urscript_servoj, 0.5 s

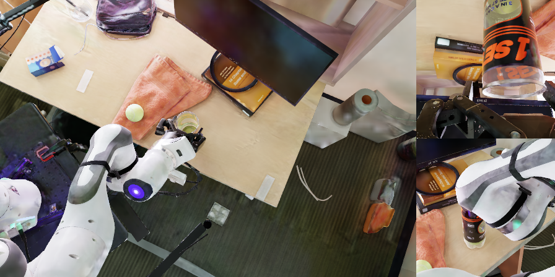R joints -85 55 53 -139 -16 193 -64, 568 -144 207, 66 31 -69, -42 91 0, 88. Camera 446 -385 1208, 14 16 -98, 77 -64 0
servoj([-1.4855, 0.9655, 0.9320, -2.4315, -0.2740, 3.3754, -1.1163])
rq_move(0)

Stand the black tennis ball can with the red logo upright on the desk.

servoj([-1.7098, 0.8379, 1.0758, -2.5752, -0.2980, 3.2963, -1.0712])
